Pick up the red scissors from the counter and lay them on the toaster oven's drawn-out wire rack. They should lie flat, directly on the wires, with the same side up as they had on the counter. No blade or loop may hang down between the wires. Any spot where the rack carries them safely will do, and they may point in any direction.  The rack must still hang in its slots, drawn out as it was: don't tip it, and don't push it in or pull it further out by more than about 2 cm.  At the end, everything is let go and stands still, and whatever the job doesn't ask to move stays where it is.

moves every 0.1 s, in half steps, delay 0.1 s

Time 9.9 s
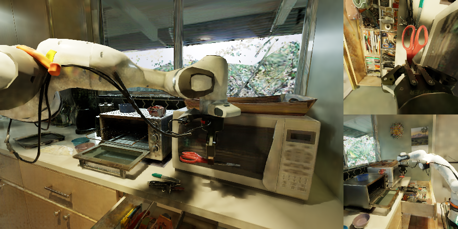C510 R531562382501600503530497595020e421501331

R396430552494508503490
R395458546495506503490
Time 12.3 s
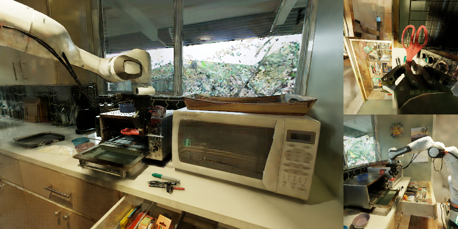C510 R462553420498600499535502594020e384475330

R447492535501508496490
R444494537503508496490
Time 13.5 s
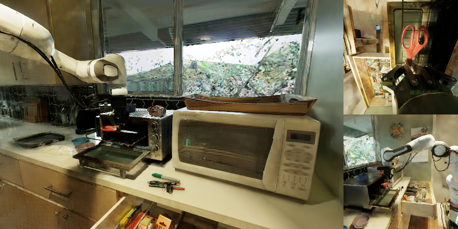C510 R432554436499600499537501593020e377474331

R476500527500508498490
R485506524500508498490
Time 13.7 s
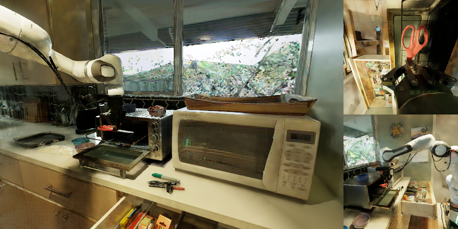C510 R428554438499600499537501593020e376474331

R489510525500508498490
R491514525500508498490
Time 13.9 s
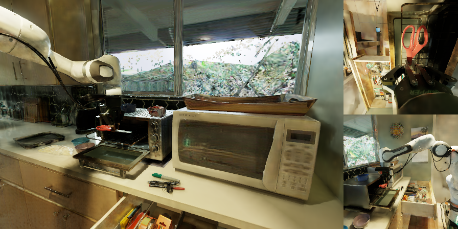C510 R426554439499600499537501593020e375474331

R497512524503508496490
R503514523503508496490
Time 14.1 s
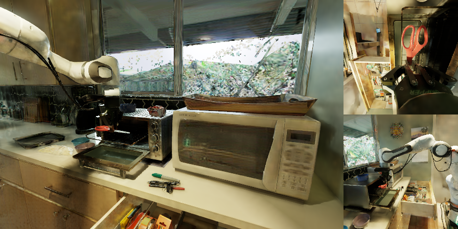C510 R424555440499600499537501593020e375474331

R508516517501508496490
R512518516500508498490
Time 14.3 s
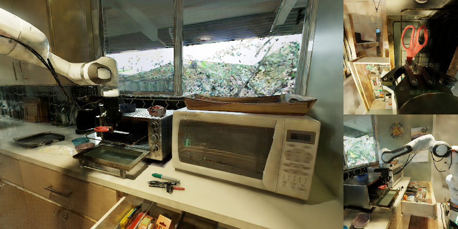C510 R423556441499600500537501593020e375474332

R512520516500508498490
R514520516500508498490
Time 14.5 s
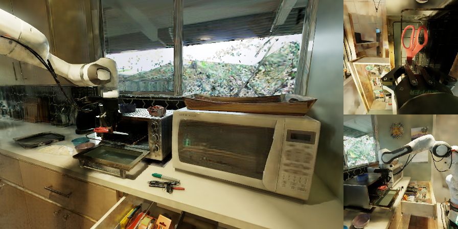C510 R422558441499600499537501593020e374474332

R514516516500508498490
R514510516502508498490
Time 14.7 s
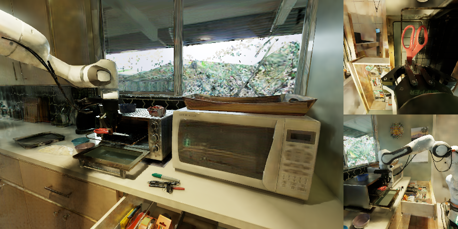C510 R422559441499600499537501593020e374475332

R514504516502508498490
R514500516502508498490
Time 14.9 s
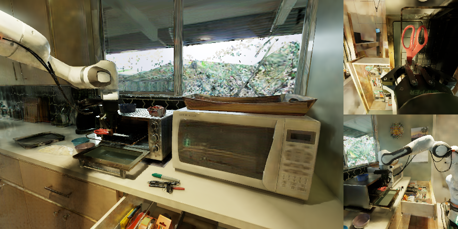C510 R422560441499600499537501593020e374475332

R514500514502508498490
R514500514502508498490
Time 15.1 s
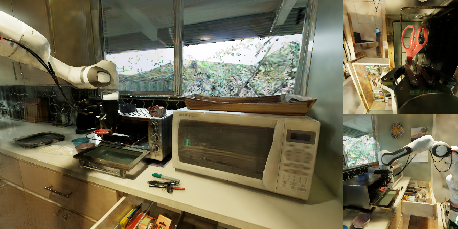C510 R422560441499600499538501593020e374475332

R514500512500506498490
R513500510
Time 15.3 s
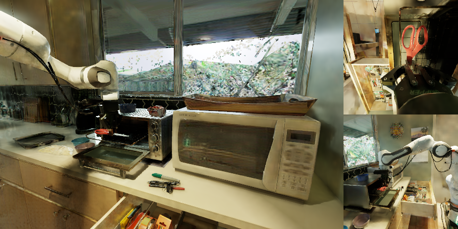C510 R423560442500600500540500592020e374475333

R511498510
R509498507
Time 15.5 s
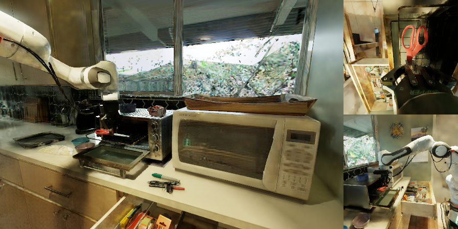C510 R424560442500600500540500592020e374475333

R505498505
hold
